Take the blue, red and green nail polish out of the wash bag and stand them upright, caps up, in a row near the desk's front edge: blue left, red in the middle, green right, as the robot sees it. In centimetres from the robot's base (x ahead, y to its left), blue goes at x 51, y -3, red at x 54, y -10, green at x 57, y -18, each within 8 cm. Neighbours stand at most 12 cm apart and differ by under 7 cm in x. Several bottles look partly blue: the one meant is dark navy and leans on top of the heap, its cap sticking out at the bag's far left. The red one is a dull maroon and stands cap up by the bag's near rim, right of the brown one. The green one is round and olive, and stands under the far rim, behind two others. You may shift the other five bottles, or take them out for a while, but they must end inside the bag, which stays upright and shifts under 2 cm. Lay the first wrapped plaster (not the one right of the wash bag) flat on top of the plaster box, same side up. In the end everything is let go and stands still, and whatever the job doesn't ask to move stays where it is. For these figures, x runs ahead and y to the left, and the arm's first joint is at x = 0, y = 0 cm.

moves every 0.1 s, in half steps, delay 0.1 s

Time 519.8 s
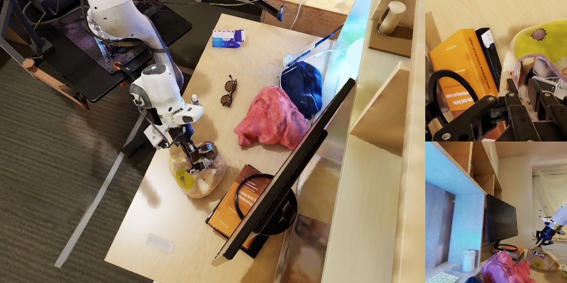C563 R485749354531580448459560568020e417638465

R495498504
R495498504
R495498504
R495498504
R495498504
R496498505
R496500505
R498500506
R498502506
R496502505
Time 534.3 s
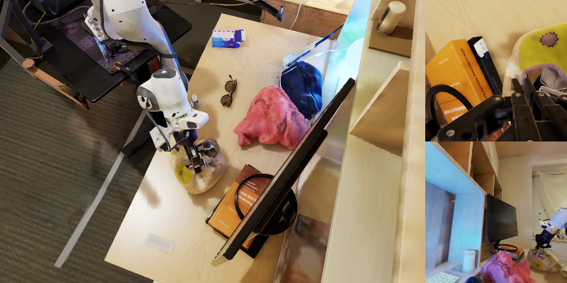C563 R486755353524580445468560573009e426642466

R504502498
R505502496
R508502496
R510502493
R510502493
R510502493
R510502493
R510502493
R510502493
R510502493
R509502494
R508502493
R508502493499500502523
R508502493500500500523
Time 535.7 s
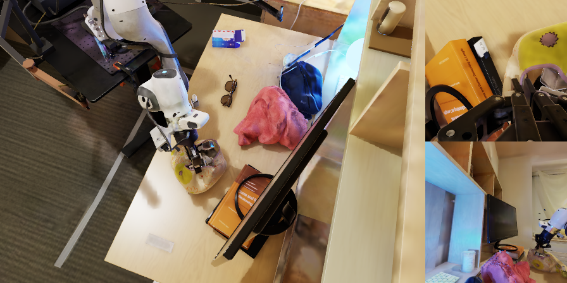C563 R486755353524580446467559574009e426642466

R508502493498500499522
R506494489497500498512
R500490487
R497492490
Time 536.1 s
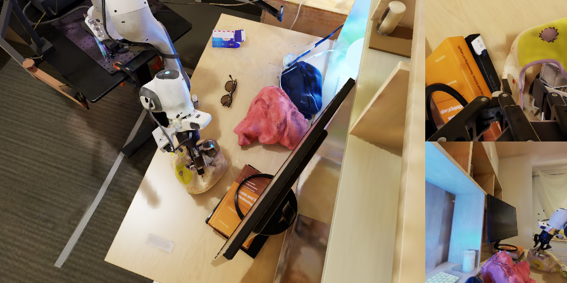C563 R488756353523581446467559574032e427643466

R496492492
R495494494
R496494495
R497496498
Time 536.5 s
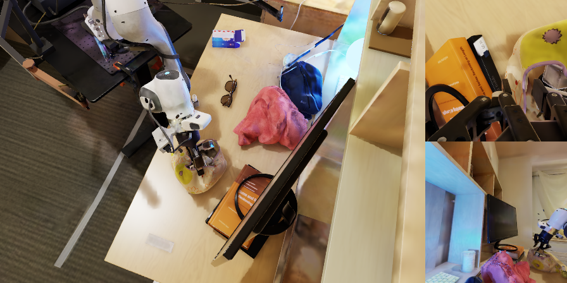C563 R487756353523581446467559574032e427643466

hold
hold
R494484511
R490470523
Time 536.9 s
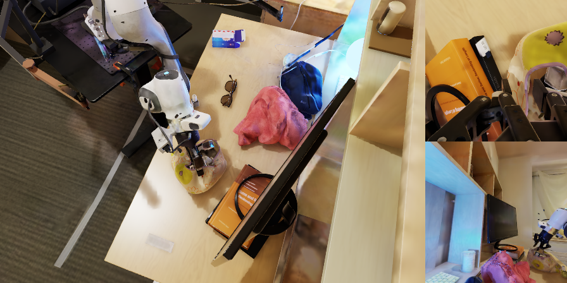C563 R487755352524580445467560573032e426643466

R485456536
R479446549
R476444559507510498528
R475448564512520494528
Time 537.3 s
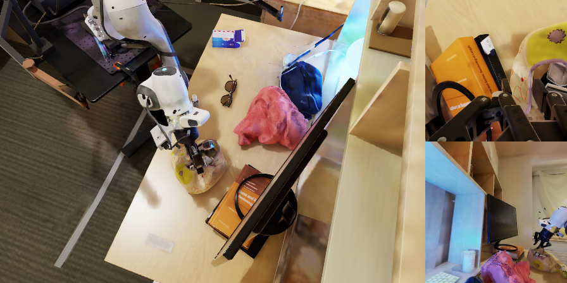C563 R487751353525579444468561572033e426640468

R477456570517530490525
R479464572521538488515
R478470573525544486506
R479472574526546485500
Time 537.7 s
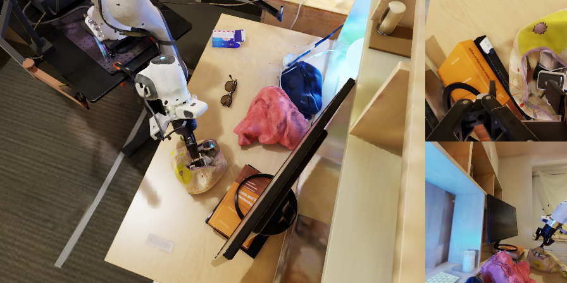C563 R486745358523580445483559579060e425633472

R478472573526548485500
R475474574528548483500
R475474574528548483500
R477474575528546483500
